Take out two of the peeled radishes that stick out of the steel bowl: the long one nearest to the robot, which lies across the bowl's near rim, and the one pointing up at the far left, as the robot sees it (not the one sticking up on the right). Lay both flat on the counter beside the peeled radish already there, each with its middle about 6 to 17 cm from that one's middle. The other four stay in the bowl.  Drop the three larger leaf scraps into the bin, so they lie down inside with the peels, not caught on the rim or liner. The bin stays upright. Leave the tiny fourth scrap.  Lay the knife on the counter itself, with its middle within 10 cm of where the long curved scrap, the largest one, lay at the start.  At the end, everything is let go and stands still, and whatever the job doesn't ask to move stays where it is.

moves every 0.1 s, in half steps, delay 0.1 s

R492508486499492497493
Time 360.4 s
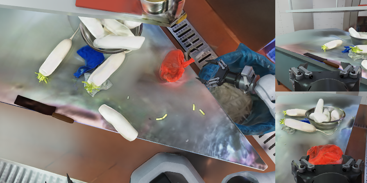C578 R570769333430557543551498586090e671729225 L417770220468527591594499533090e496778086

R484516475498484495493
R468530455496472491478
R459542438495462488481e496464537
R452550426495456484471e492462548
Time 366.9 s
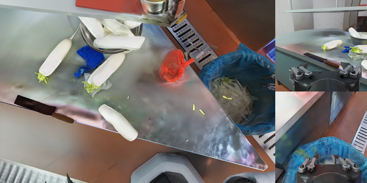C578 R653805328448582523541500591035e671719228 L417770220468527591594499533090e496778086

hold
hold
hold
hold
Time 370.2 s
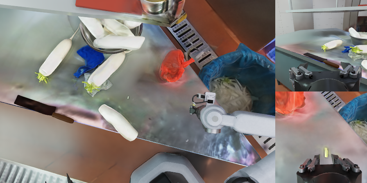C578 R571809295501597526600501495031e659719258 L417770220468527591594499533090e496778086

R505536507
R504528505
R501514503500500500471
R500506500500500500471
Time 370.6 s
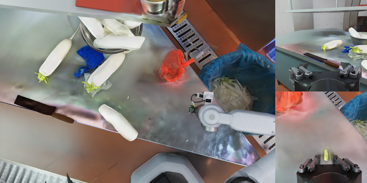C578 R572816297501597525600500495024e658719260 L417770220468527591594499533090e496778086

R501500498500500500481
R501498498500500500494
R501498498500500500494
R501500498500500500494
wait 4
R501478498
R500456496
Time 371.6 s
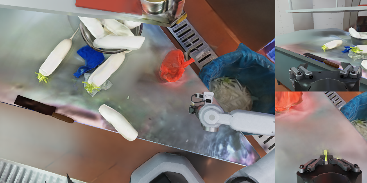C578 R572815297501597525600500495007e658719259 L417770220468527591594499533090e496778086

R523434508506496501494
R549424518511492501494
R588452535515490501494
R611484547520486502494
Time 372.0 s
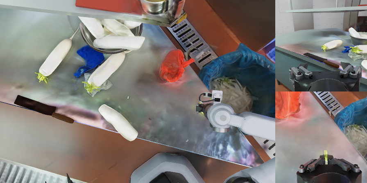C578 R580804299500595530600500499007e665718246 L417770220468527591594499533090e496778086

R630504546521486500494e543506330
R631508545518486501494e525506343
R628508545517488502494
R635508549518488501494
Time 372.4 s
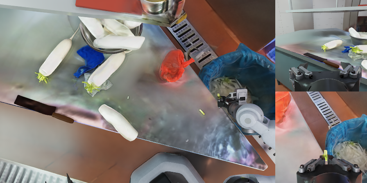C578 R603803310494590544599501512007e672718215 L417770220468527591594499533090e496778086

R634510546519488503494e494470412
R636508547518488505494e491454442
R641508546517488502494
R639508549519490503494
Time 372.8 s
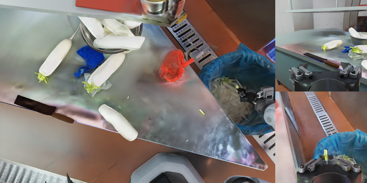C578 R628803320485582555597501524007e672714199 L417770220468527591594499533090e496778086

R622510540515492501494
R607508534512492502494
R575504525508494502494
R557506517504498500494e502526501
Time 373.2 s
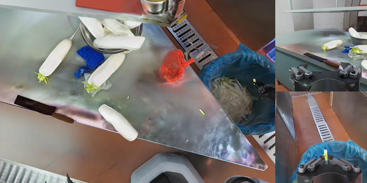C578 R649804328478575563595501532007e671713197 L417770220468527591594499533090e496778086

R525502509503498499530e502526496
R509500505502502501530
R502500501500502500525
R500502500500500500508
